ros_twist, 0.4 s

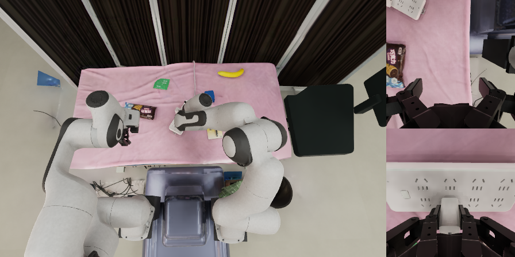R 557 34 61, 19 39 -90, -89 45 0, 26. L 334 252 315, 0 -1 -100, -100 -3 0, 85. Camera 48 -40 1188, 34 0 -94, 3 -100 1

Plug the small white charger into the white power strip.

right_twist: {linear: {x: -0.011, y: -0.004, z: -0.039}, angular: {x: 0.03, y: -0.01, z: -0.01}}
right_gripper: {position: 0.000}
left_twist: {linear: {x: 0.000, y: 0.000, z: 0.000}, angular: {x: 0.00, y: 0.00, z: 0.00}}
left_gripper: {position: 0.085}
